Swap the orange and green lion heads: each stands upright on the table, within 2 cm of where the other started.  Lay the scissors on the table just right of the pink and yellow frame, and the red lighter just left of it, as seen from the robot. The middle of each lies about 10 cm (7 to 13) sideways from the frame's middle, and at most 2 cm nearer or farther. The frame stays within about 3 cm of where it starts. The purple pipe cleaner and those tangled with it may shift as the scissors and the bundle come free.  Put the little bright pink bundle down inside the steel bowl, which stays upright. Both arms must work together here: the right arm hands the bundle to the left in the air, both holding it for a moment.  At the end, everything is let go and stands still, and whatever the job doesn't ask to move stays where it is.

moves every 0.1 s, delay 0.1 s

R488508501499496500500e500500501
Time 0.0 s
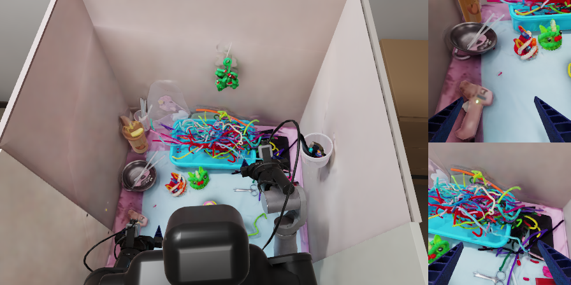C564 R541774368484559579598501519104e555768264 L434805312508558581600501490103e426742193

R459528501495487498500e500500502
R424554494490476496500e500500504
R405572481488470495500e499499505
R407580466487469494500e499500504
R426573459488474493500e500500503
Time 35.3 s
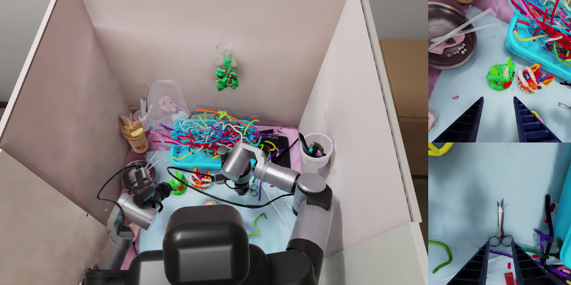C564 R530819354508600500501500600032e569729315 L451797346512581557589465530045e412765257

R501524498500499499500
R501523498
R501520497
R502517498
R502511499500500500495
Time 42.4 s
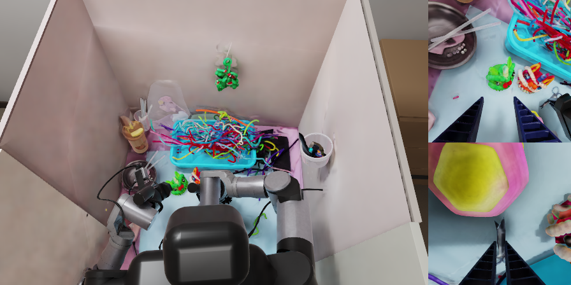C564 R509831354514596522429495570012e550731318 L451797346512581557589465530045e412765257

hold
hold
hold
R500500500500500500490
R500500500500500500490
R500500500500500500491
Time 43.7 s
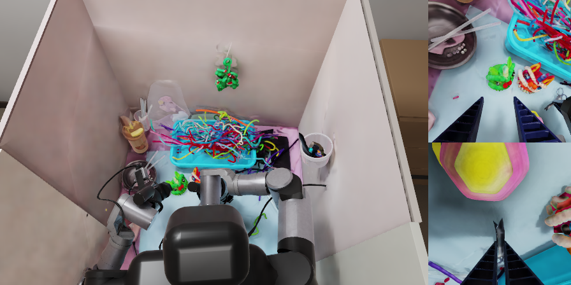C564 R510826353516596521429496570010e552727319 L451797346512581557589465530045e412765257

R495481502
R497490502
R497495502
R497497501
R497497501
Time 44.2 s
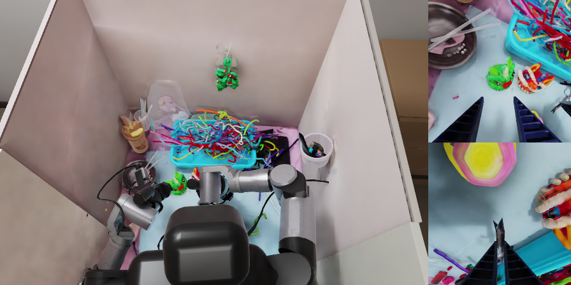C564 R510820353515596522429495570010e553724321 L451797346512581557589465530045e412765257

R497498502
R497498502
R498498501
R499499501
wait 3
R501500498500503500491
R501500496500506500491
R502502492500512500491
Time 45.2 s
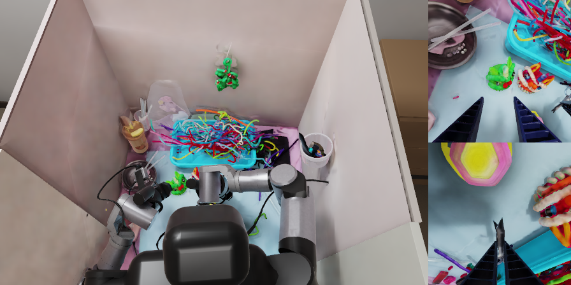C564 R509820354515596522431495572010e553724321 L451797346512581557589465530045e412765257

R504503488500516500491
R505503487499518500491
R505503486499519500491
R505504487500520500491
R505504486499519500491
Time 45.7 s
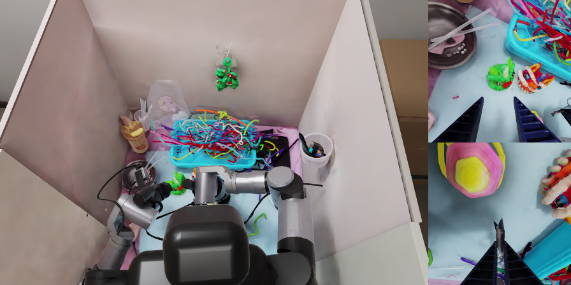C564 R511820348521596517456494590010e551727320 L451797346512581557589465530045e412765257

R505503486499519500491
R505503487499519500491
R505504486499519500491
R505503487500520500491
R505503486499519500491
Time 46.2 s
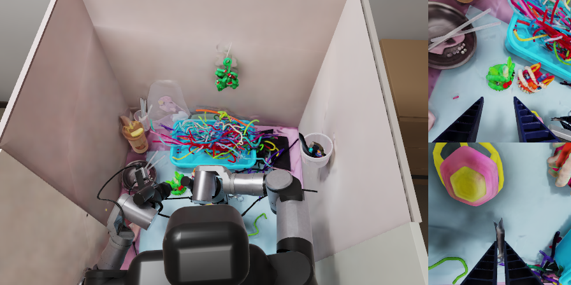C564 R514822342525596508490494599010e549730318 L451797346512581557589465530045e412765257

R505504486499519500491
R505506486499519500491
R504507486499519500491e500501500
R503510490499512500491e498500500
R505511496500505499491
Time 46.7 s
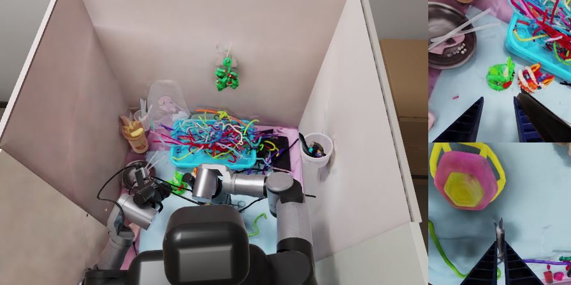C564 R516824336525597499523495597010e550732317 L451797346512581557589465530045e412765257

R504511496500503499491
R503510497500502499491
R503507497
R503507498
R503508498
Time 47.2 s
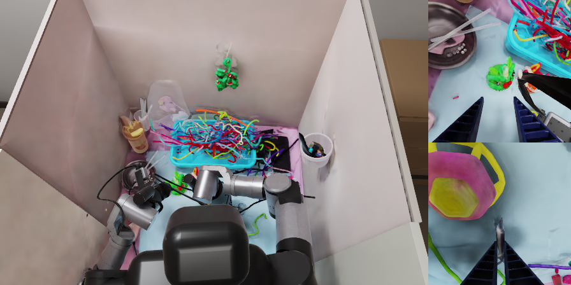C564 R516828335525597498528495596010e549733317 L451797346512581557589465530045e412765257

R503508498
R503508498
R503506498
R503503498
R503502498
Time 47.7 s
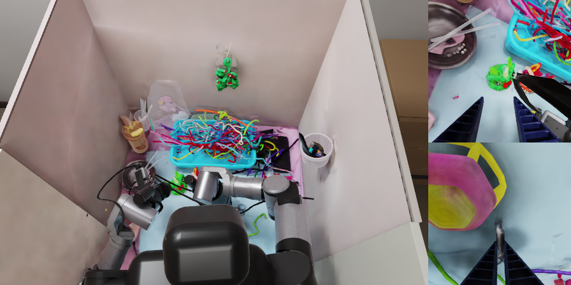C564 R516830335525597498528495596010e548735316 L451797346512581557589465530045e412765257

R502502498
R502502498
R503502499
R502501499
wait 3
R500500500500501500518
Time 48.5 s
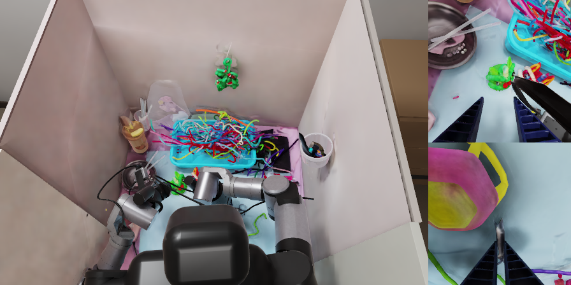C564 R517831334526597498528495596010e548735316 L451797346512581557589465530045e412765257

R500500500500501500518
R500500500500500500514
hold
hold
hold
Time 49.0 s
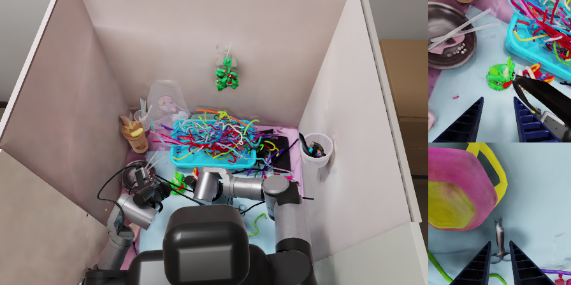C564 R517831334526597498528495596027e548734316 L451797346512581557589465530045e412765257

hold
R500493500
R500487500
R498477502
R497470502
R497474502500500501508
R497482502500500501508
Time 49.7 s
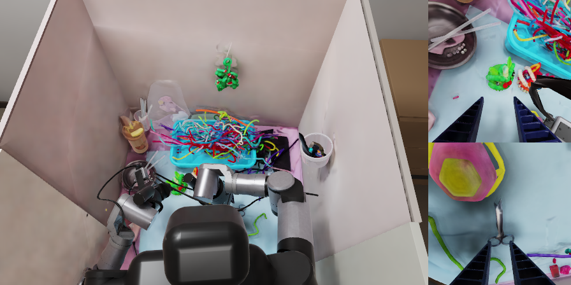C564 R517822334527596497528495596029e551731318 L451797346512581557589465530045e412765257

R497490502e500489505
R497495502e498491504
hold
hold
hold
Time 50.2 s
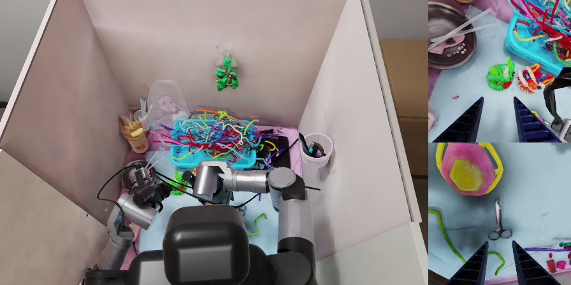C564 R517818334526597497528495596035e551727319 L451797346512581557589465530045e412765257

hold
R500500501501501500500e500500500
R499500504502503500500e500501499
R499500508504506500500e500503499
R497500511507511501500e501505498
R496500515509514502500e501506497
R496499518510517503500e501508496
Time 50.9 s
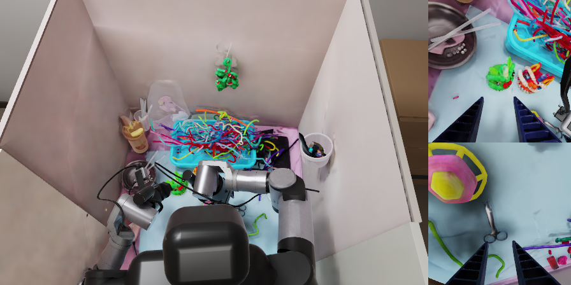C564 R516818338526597502539488591035e551729319 L451797346512581557589465530045e412765257

R497499521511520503500e501509496
R499498522512523503500e501510495
R502498524514526503500e501510494
R505498525514528503500e502511494
R508498525515530504500e502512493
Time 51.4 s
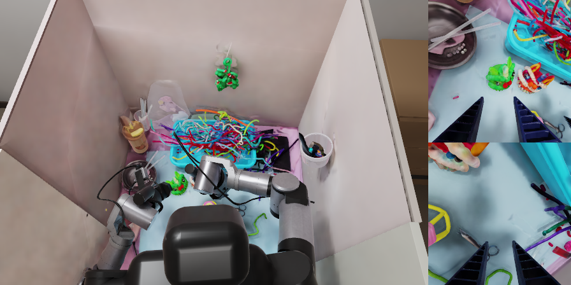C564 R517817350524596515572472563035e552733317 L451797346512581557589465530045e412765257

R513498525516533504500e503512492
R518498523515534504500e503512492
R522498522515536503500e502512492
R527499520516537503500e502513491
R531500516516537503500e503513490
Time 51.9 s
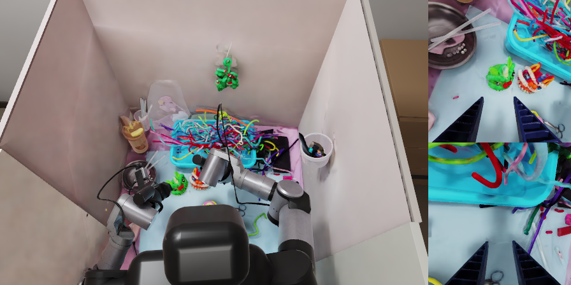C564 R525816363532591527594467500035e554739313 L451797346512581557589465530045e412765257

R535501513516538502500e504513490
R538501509516538502500e503512490
R541502505515537501500e504512490
R543503501515537500500e503511490
R543504497515536499500e503511490
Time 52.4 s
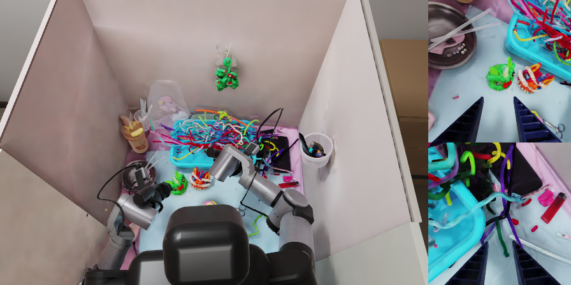C564 R544816369548584527571481433035e556745308 L451797346512581557589465530045e412765257

R543504493514533498500e503510489
R543504490513531498500e504510490
R540504487512529498500e503509490
R538504486511527497500e502508491
R534504485510524497500e502507492
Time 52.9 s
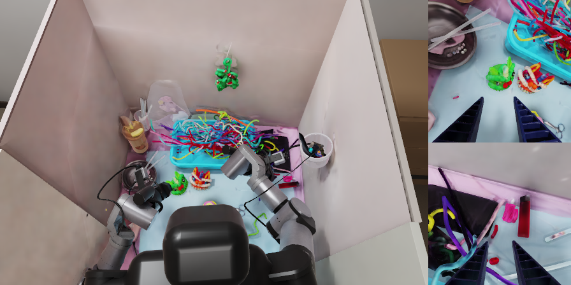C564 R566817367563576517523502403035e557750303 L451797346512581557589465530045e412765257

R531503484509521496500e502506493
R526502485507518496500e502505494
R520502487505514497500e501504495
R515502491504510498500e501503496
R509502493502507499500e501502497
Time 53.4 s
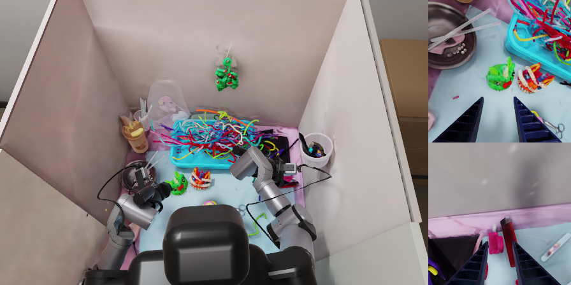C564 R579817361571570506492516402035e558752300 L451797346512581557589465530045e412765257

R504501496501503500500e500501498
R501501498
hold
hold
hold
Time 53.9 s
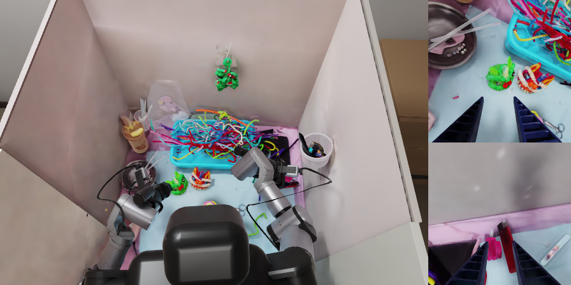C564 R580818360572569505489518402035e558753299 L451797346512581557589465530045e412765257

R505508499500502500500
R508516499
R509520499500503500508
R509521500500503500508
R506517500500502500505
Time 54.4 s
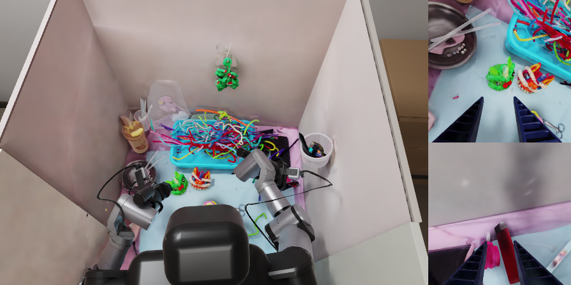C564 R583825360572570503486518403040e557753300 L451797346512581557589465530045e412765257

R502513499
R500508500500500500493
R500505500500500500492
R500503501500500500490
R500502501500500500494
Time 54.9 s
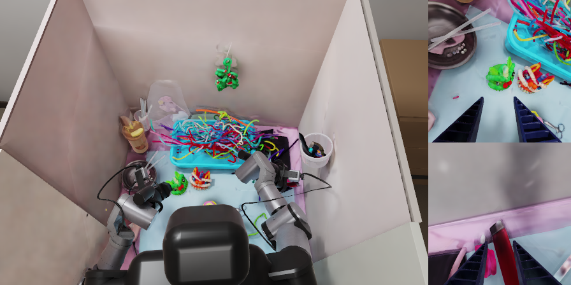C564 R584830359572570501485518403035e554752301 L451797346512581557589465530045e412765257

R500501501500500500467
R499500501500500500469
R499500501500500500479
R499500501500500500479
R499500500500500500479
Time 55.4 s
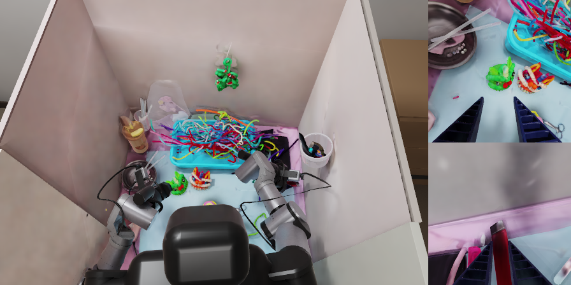C564 R584830360572570501485517403022e554752302 L451797346512581557589465530045e412765257

R499494500
R499487500
R501478501
R500472501
R500476501
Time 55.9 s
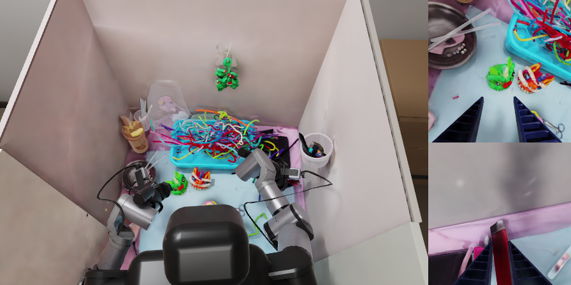C564 R584824359572569501485517403022e556752301 L451797346512581557589465530045e412765257

R500484501e511497500
R501493500e508497501
R501496501
hold
hold
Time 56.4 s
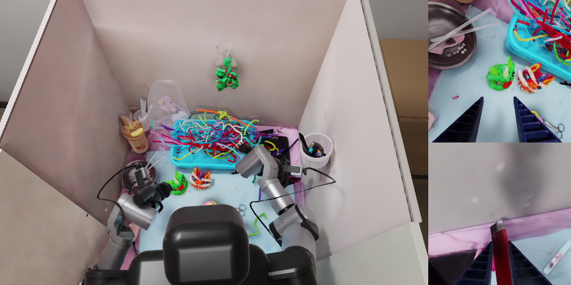C564 R584818360572570501485518403022e560751301 L451797346512581557589465530045e412765257

hold
hold
R494501503500496500490e499501499
R474501512499485500490e495505496
R444502521497469500490e488508493
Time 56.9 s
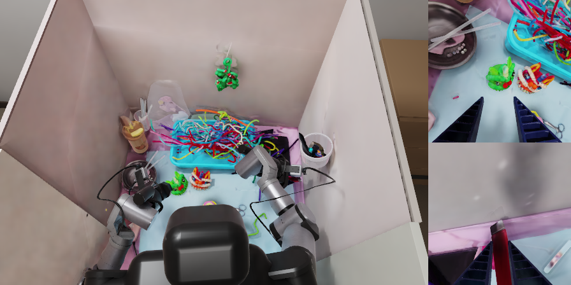C564 R582818361572570505490517402022e560752300 L451797346512581557589465530045e412765257

R411502524497456500490e483512490
R384500516497447500490e481513487
R362497501497442501490e479514485
R349492480498439502490e478514483
R349485458500441503490e479513482
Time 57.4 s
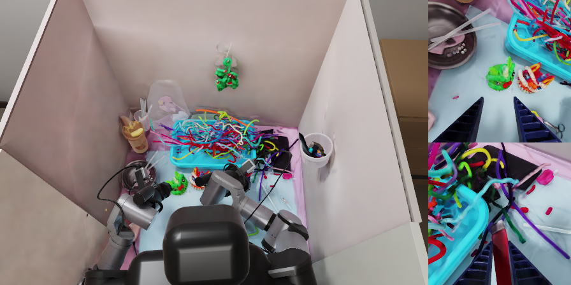C564 R528817365544571555570511429022e552758294 L451797346512581557589465530045e412765257

R362478441502446504490e481511482
R385474436503453504490e484509484
R416476443503465504490e488506488
R451484463502479503490e493503493
R481493485501492501490e497501497
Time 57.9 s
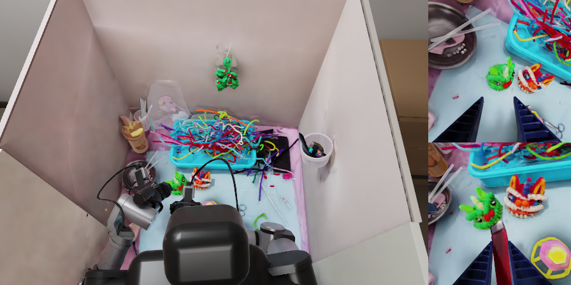C564 R471807337486570570599517502022e544762286 L451797346512581557589465530045e412765257

R496498497
R499499500
hold
hold
R499506501e501500500
R497524501e501501499
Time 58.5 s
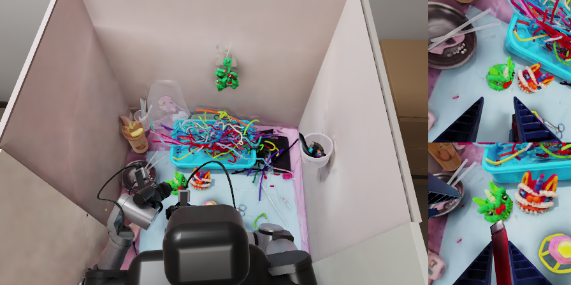C564 R468806335483570570598518506022e543763286 L451797346512581557589465530045e412765257

R497543501e501501498
R501554500e501501497
R505552499e501502497
R506536499e501501498
R504516499e501501499
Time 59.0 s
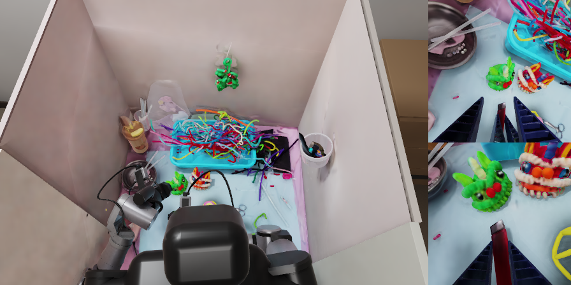C564 R467827335483570570598518506022e543763285 L451797346512581557589465530045e412765257

R501503500
hold
hold
hold
R500500500500500500518
R500500500500500500518
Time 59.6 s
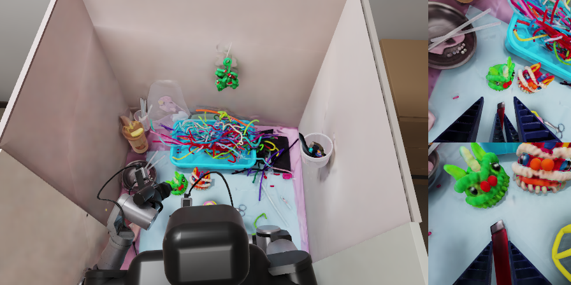C564 R468830335483570570598517506023e543763284 L451797346512581557589465530045e412765257

R500500500500500500515
hold
hold
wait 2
R500493498
R500487496
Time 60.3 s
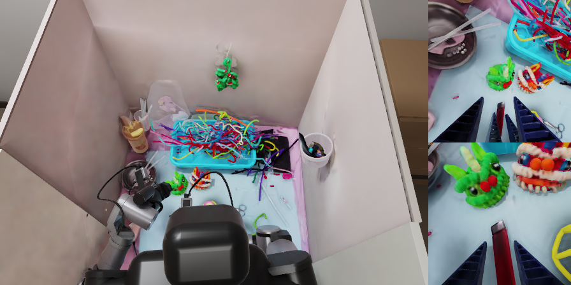C564 R468829335483570570598517506039e543763284 L451797346512581557589465530045e412765257

R499478493
R499471492
R498474494
R499481497e502495510
R501491499e502495509
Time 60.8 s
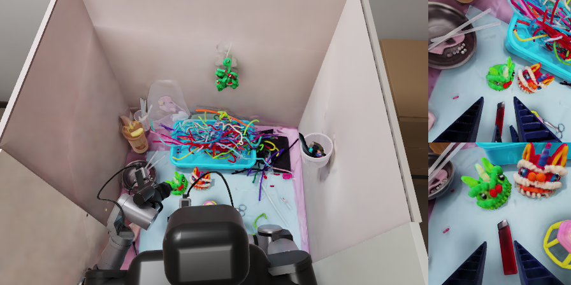C564 R468819331483570570598517506039e544763285 L451797346512581557589465530045e412765257

R499496500
hold
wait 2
R505494502
R511488504
R518479508500500501505
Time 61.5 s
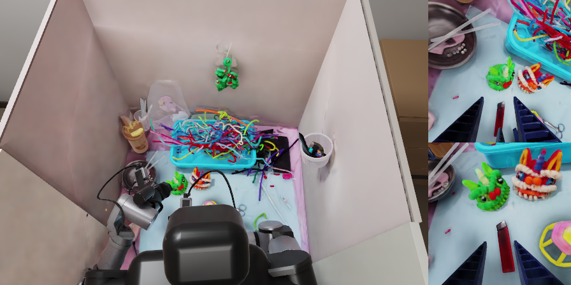C564 R470816331483570570598517507039e546761288 L451797346512581557589465530045e412765257

R523472511500500501505
R520475510
R513481507
R506490504
R501496503
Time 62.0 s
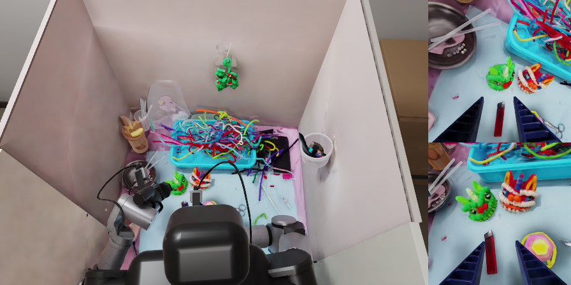C564 R479807334483570569598517507044e554759291 L451797346512581557589465530045e412765257

R500498502
R500498502
R500499502
R500499503
R500499502
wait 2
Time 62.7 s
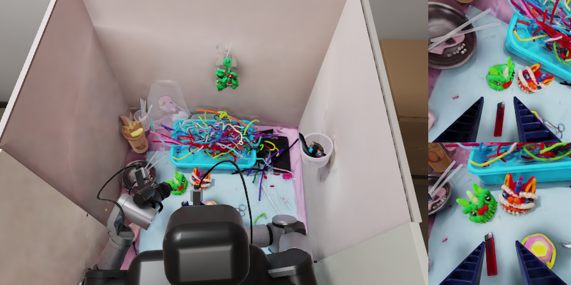C564 R479806335483570570598518507044e554759292 L451797346512581557589465530045e412765257

hold
R503501505500502500500e500500500
R512502518501508500500e500499503
R526504534501515500500e500497506
R541504549501522499500e500495508
R556504559501528499500e500493510
R568503561501534501500e500492512
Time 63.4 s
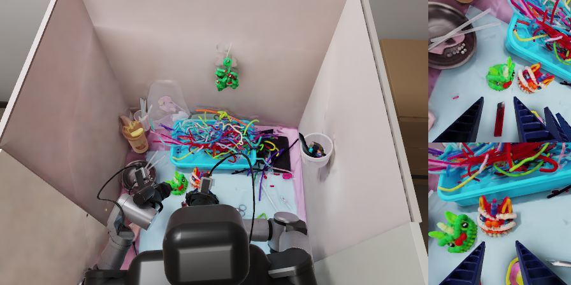C564 R491807351501569572597517482044e554757294 L451797346512581557589465530045e412765257

R581502559500538502500e501490514
R590502552500541503500e501489514
R594502541500544504500e501488514
R594504526499544506500e502488514
R589505512499544507500e503488513
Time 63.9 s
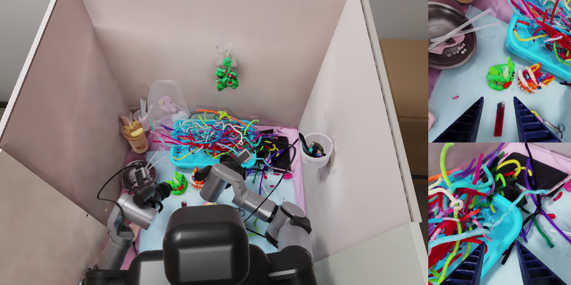C564 R533809377544571555560522423044e555752301 L451797346512581557589465530045e412765257

R582508499498543508500e503488512
R567511488497539509500e503488511
R555512481497536509500e504489510
R541512478497531508500e502491508
R529511479497525507500e501492507
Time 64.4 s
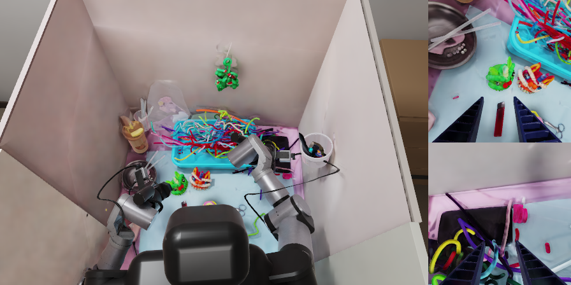C564 R568814375558581514492522403044e556747306 L451797346512581557589465530045e412765257

R518509482497519505500e501494505
R510505489498511503500e501495504
R504502496499504501500e501498501
hold
hold
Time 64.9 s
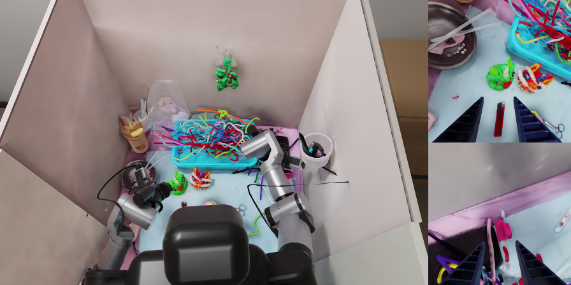C564 R575817369554584498469517407044e557744308 L451797346512581557589465530045e412765257

hold
hold
R501501499500498499500
R502502497500495497500
R504505493499490494500
R505508491498486492500
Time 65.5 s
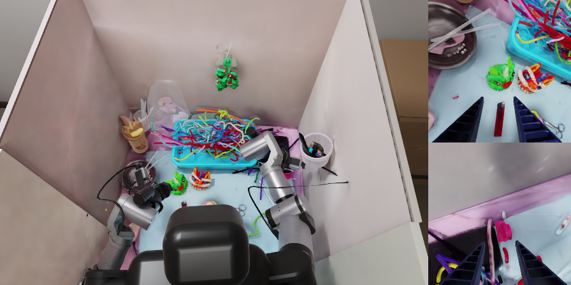C564 R576817368556583500473518405044e557746306 L451797346512581557589465530045e412765257

R505511490498486492500
R505512491498486492500
R503516495498491495500
R501521498499496497500
R502517502
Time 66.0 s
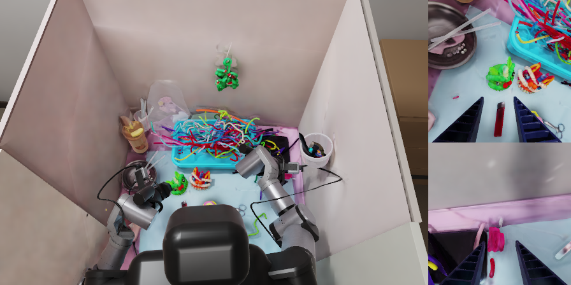C564 R578824365563577510494518402044e560752300 L451797346512581557589465530045e412765257

R502511504
R502507506
R501507504
R500505503500499500489
R500503502500499500489
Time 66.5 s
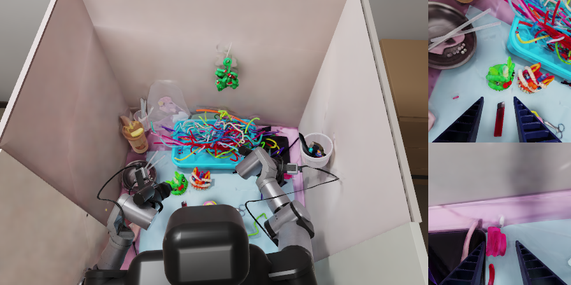C564 R579829367564576510494518402041e556751302 L451797346512581557589465530045e412765257

R500502501500499500461
R499501500500499499466
R499501500500499499476
R499501499499499500476
R500501499499500500476
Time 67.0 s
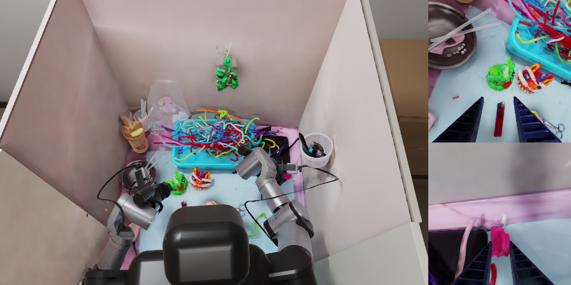C564 R579830368564576511495518402025e556751302 L451797346512581557589465530045e412765257

R498494497
R496487494
R493478492
R491472489
R491476492
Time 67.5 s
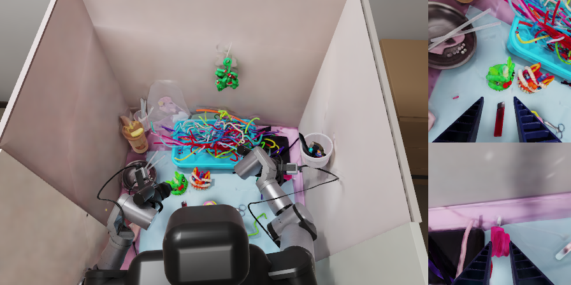C564 R577823364565576510495517402025e559752300 L451797346512581557589465530045e412765257

R494483495
R498492497
R500498500
hold
hold
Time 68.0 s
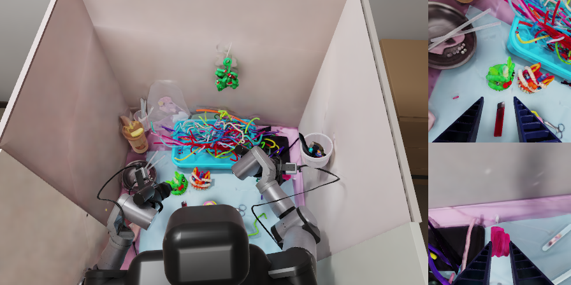C564 R575817363564576511495518402025e562753299 L451797346512581557589465530045e412765257

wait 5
R499500500e500500500
R495500500498497502490e501500500
R490501501496494503490e501498502
R486501502494492505490e501497503
R482501502492489506490e500496505
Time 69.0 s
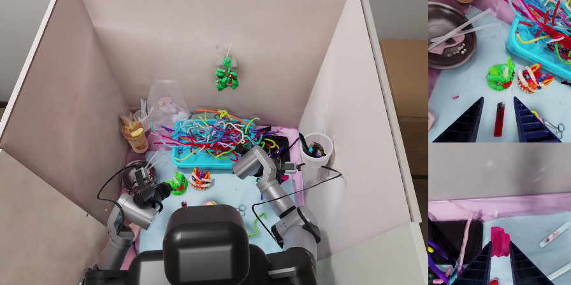C564 R572818362561579510500513401025e562752299 L451797346512581557589465530045e412765257

R477501502491487508490e500496505
R473499503490484509490e501495506
R469497503490481511490e501494507
R466495502490479512490e502493507
R463494501490477513490e501492508
